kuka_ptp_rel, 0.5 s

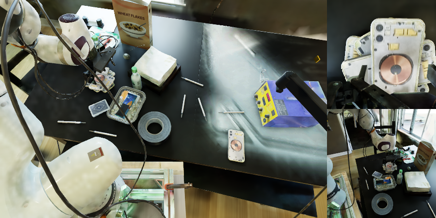R joints 38 39 -23 -120 30 153 -75, 547 121 49, -1 -2 -100, -93 36 0, 89. Camera -10 -188 809, 44 -3 -90, 0 -100 4

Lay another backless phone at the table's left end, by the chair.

PTP_REL {A1 -0.56, A2 1.04, A3 0.61, A4 0.49, A5 0.41, A6 0.58, A7 -0.38}
